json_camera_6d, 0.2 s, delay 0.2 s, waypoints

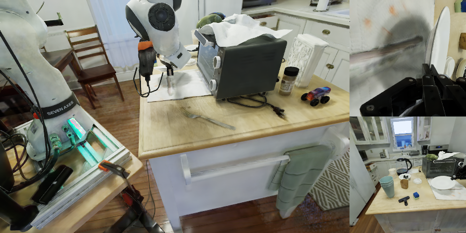R -21 -220 767, 4 9 100, -11 -99 9, 3. Camera 396, -11 -78 -62
{"arm": {"position": [-0.021, -0.220, 0.767], "rotation": [-0.993, 0.115, 0.029, -0.111, -0.989, 0.093], "gripper": 0.003}}

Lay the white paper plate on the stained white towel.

{"arm": {"position": [-0.014, -0.168, 0.732], "rotation": [-0.990, 0.139, -0.005, -0.139, -0.987, 0.084], "gripper": 0.002}}
